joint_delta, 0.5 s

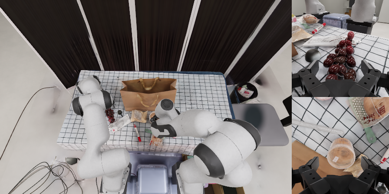R joints 17 -8 17 -163 2 168 128, 351 -30 130, 20 9 -98, -62 78 -5, 85. L joints 17 65 7 -71 -17 66 130, 432 368 24, -78 -52 -34, -56 83 0, 85. Camera -95 27 1182, 50 3 -86, 4 -100 -1

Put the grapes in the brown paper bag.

L501504500506500498500455
